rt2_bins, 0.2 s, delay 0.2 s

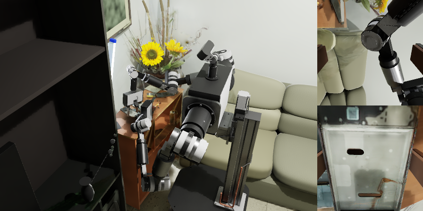R 537 -80 51, 3 13 -99, 43 89 13, 69. L 380 -95 158, 0 -100 -5, 0 -5 100, 74. Camera -254 1393 1252, 31 -77 -56, -93 -37 0

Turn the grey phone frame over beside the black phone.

0 130 133 125 120 130 125 56 128 128 128 128 128 128 0
